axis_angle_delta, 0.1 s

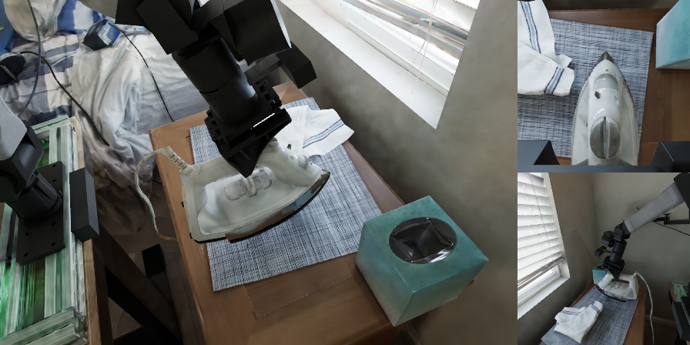R 321 -116 186, 31 -3 -95, -5 -100 2, 31. Camera 253 -466 551, 17 65 -74, 91 -38 -13

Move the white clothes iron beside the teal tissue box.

position: 0.8 -1.1 -2.9; rotation: 0.52 -0.17 0.84 2.8; gripper: 0.0
